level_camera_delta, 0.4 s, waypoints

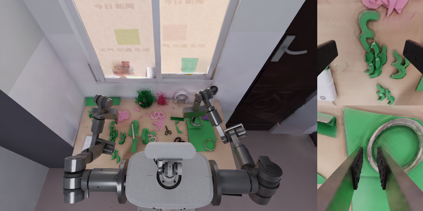R 230 1237 659, -1 100 -1, 100 1 10, 18. L -402 1181 622, -2 100 1, 100 2 -3, 94. Camera 1276, -2 84 55, 100 3 0

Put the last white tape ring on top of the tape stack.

R500462502500500500508 L501501498500500500500
